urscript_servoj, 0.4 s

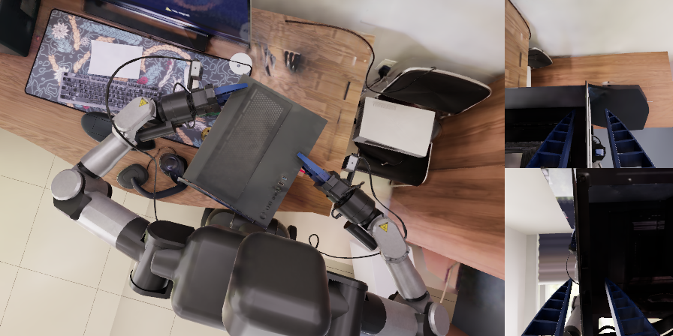R joints 7 -66 4 -139 40 -22 100, 315 -58 365, 45 89 -1, -1 -1 -100, 45. L joints -23 78 -23 -106 -4 -32 -76, 458 144 380, 51 -86 2, -1 2 100, 39. Camera 215 54 1076, 6 1 -100, 26 -96 0
servoj([0.1196, -1.1584, 0.0754, -2.4285, 0.7028, -0.3834, 1.7444]) # right
rq_move(143) # right
servoj([-0.3961, 1.3668, -0.3989, -1.8499, -0.0702, -0.5564, -1.3327]) # left
rq_move(157) # left

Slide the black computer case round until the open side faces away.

servoj([0.1108, -1.1533, 0.0771, -2.4105, 0.6975, -0.4143, 1.7418]) # right
rq_move(142) # right
servoj([-0.4139, 1.3609, -0.4206, -1.8204, -0.0831, -0.5892, -1.3365]) # left
rq_move(155) # left
